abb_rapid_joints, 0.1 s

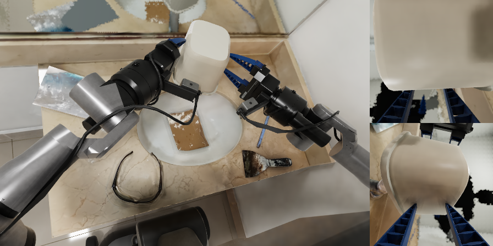R joints -3 -60 23 -110 7 -6 -124, 459 -175 227, 79 59 -17, 15 9 98, 51. L joints -40 39 -48 -97 -140 -13 -14, 511 -40 224, 61 -76 -24, -23 13 -97, 47. Camera 178 177 718, 24 -34 -91, -22 -93 29
T_ROB_R: MoveAbsJ [-2.9,-60.0,23.1,-110.5,6.7,-6.3,-124.4], vmax, fine, tool0;
T_ROB_R: g_MoveTo 51.3;
T_ROB_L: MoveAbsJ [-40.5,39.4,-47.7,-96.8,-139.8,-12.8,-14.4], vmax, fine, tool0;
T_ROB_L: g_MoveTo 47.2;

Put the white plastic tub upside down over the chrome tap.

T_ROB_R: MoveAbsJ [-1.6,-57.5,21.7,-108.1,8.2,-10.0,-126.8], vmax, fine, tool0;
T_ROB_R: g_MoveTo 51.2;
T_ROB_L: MoveAbsJ [-39.5,36.4,-48.4,-94.7,-141.8,-9.6,-12.9], vmax, fine, tool0;
T_ROB_L: g_MoveTo 48.4;
